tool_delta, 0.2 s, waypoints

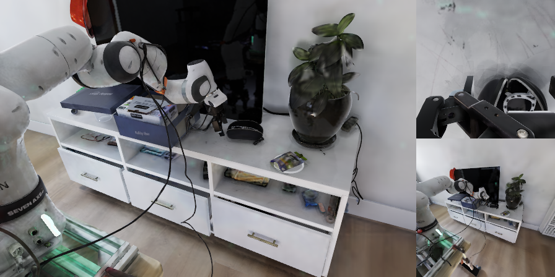R 27 664 1115, 28 96 8, 20 -14 97, 87. Camera 700, -4 54 84, 100 7 0

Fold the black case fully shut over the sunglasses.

R495501488499499501499
